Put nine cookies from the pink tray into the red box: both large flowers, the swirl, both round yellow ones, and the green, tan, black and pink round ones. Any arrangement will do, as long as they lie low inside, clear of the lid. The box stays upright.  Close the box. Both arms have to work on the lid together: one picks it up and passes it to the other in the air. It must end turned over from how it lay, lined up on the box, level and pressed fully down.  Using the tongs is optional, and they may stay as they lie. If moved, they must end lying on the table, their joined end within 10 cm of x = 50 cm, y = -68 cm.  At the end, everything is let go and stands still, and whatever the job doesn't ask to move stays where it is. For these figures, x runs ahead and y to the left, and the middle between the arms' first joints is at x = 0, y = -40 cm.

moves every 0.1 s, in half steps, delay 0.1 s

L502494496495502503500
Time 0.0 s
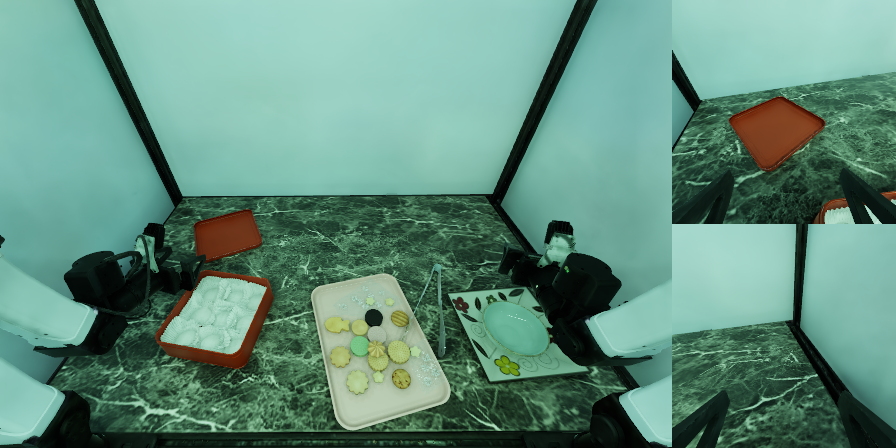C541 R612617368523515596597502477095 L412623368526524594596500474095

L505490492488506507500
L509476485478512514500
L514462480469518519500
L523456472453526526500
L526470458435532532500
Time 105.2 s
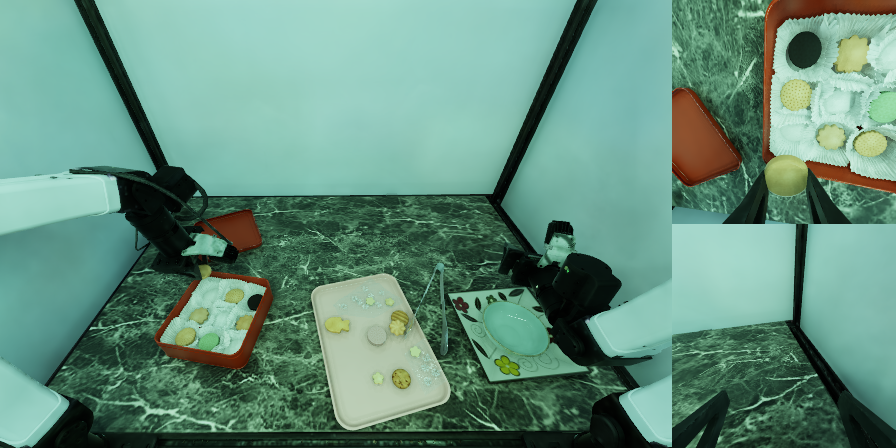C541 R612617368523515596597502476095 L425623353511598515493516402034

L502500503507508493490
L505492504506506491490
L505490504506504491490
L504490502506504491490
L503492501506504491490
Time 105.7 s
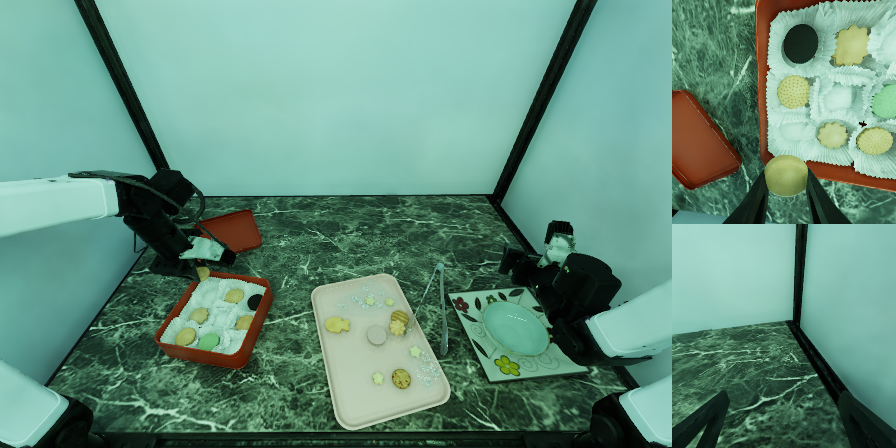C541 R612617368523515596597502476095 L425625353512598516490517402034

L501492502506502494490
L503494501
L504498502
hold
hold
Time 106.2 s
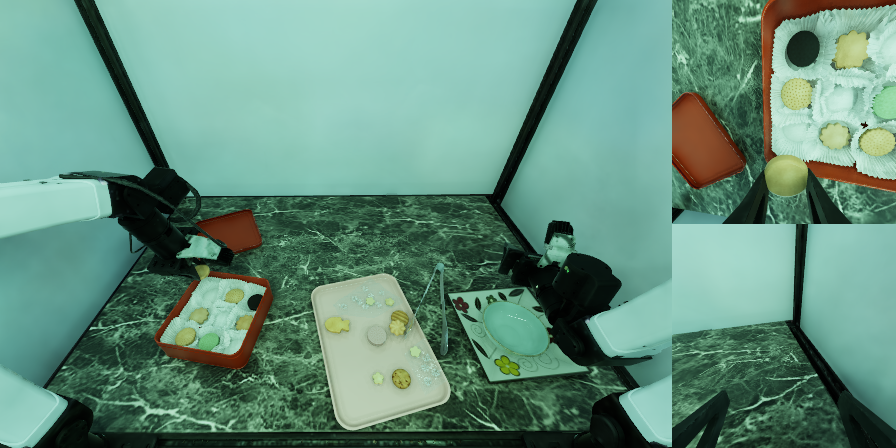C541 R612617368523515596597502476095 L425623354515597518489520403034

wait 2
L499516498
L497530499
L497552499
L498564504
L498570508
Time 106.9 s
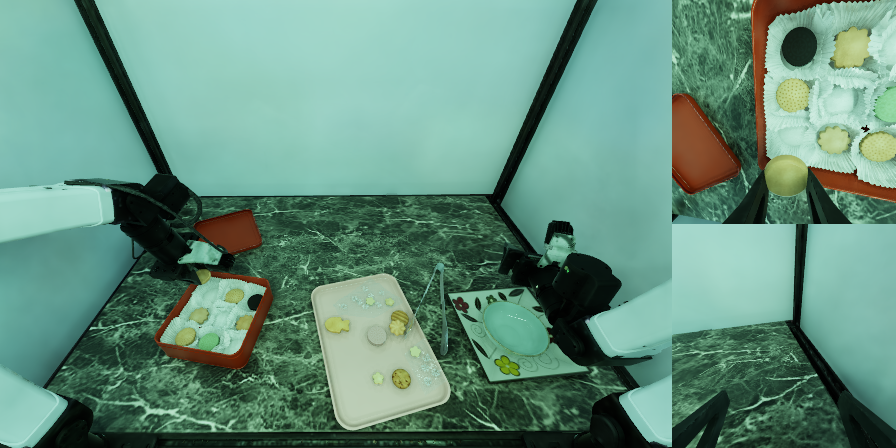C541 R612617368523515596597502476095 L425627352515597518489520403034

L497570514503498501490
L497560514
L498548515
L498530515
L498518513
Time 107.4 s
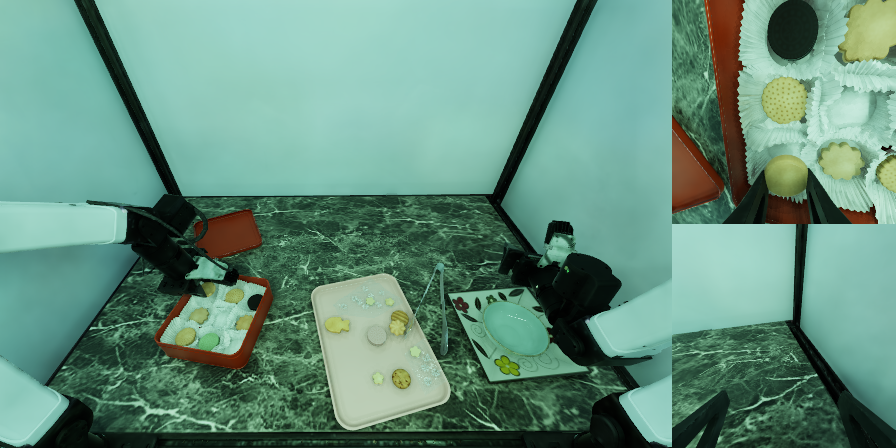C541 R612617368523515596597502476095 L425638352516597519489520403034

L497512507
L495512503
L496514500
L494514499
L496512498
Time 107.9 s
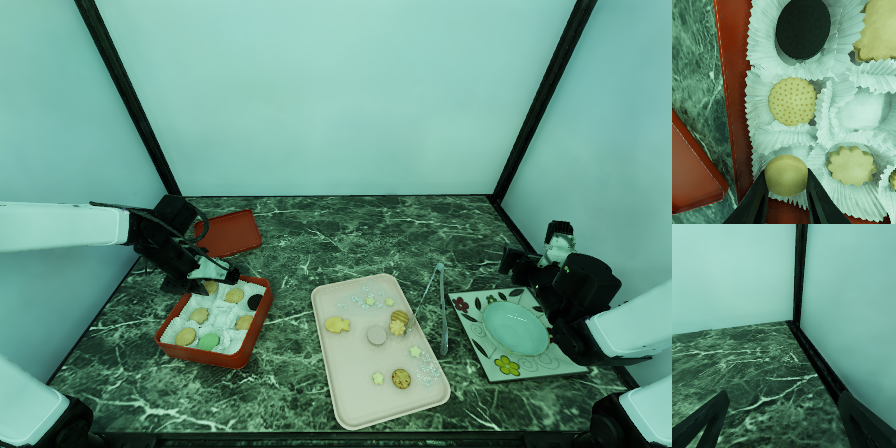C541 R612617368523515596597502476095 L425638354516597521490522403034

L496508498
L497504499
hold
hold
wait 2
L498500501501500502514
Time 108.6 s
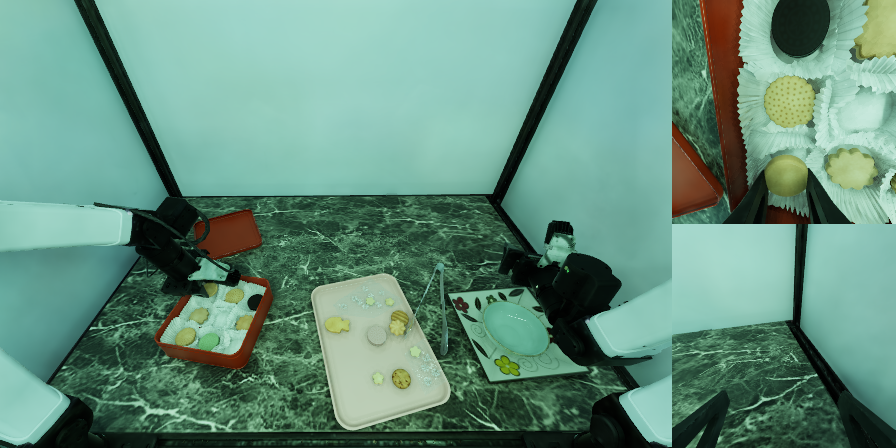C541 R612617368523515596597502476095 L425640354516597519490521403034

L498500501501500502509
L498500501501500502507
hold
hold
hold
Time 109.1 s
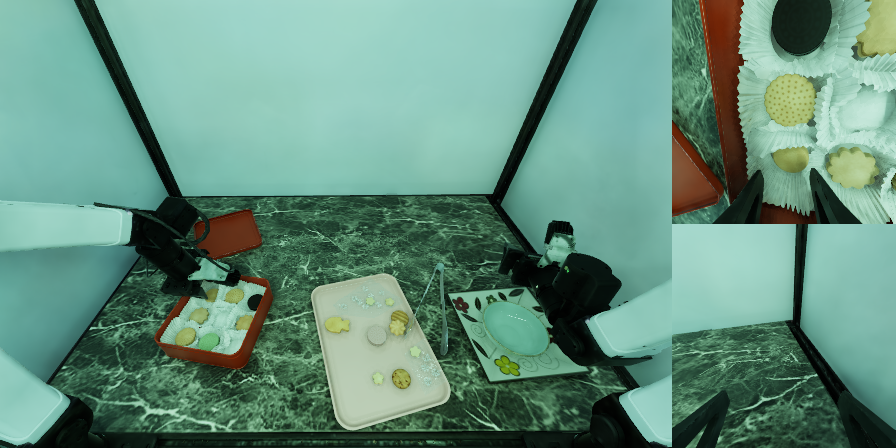C541 R612617368523515596597502476095 L424640354515597519490521403043

hold
L500488500
L501476502
L502448503
L503420505
L530390519501496497500
L559374523500490496500
L605388522493482493500
